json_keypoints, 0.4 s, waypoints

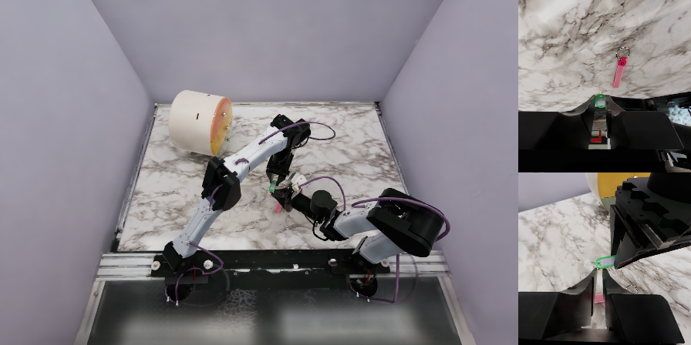R 233 -22 92, 61 79 -12, 79 -61 0, 12. L 279 -24 104, -2 2 -100, -37 -93 -2, 20. Camera -113 44 852, 49 -1 -87, -1 -100 0
{"right": {"points": [160.7, -116.8, 106.6, 220.5, -12.5, 92.3, 246.1, -32.2, 92.1]}, "left": {"points": [281.3, -26.5, 224.4, 272.0, -42.2, 104.1, 286.7, -5.0, 104.8]}}

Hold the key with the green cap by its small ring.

{"right": {"points": [162.2, -113.0, 105.7, 221.9, -8.7, 91.5, 247.0, -27.8, 91.3]}, "left": {"points": [281.0, -27.3, 223.0, 274.6, -38.6, 102.9, 284.8, -12.6, 103.2]}}
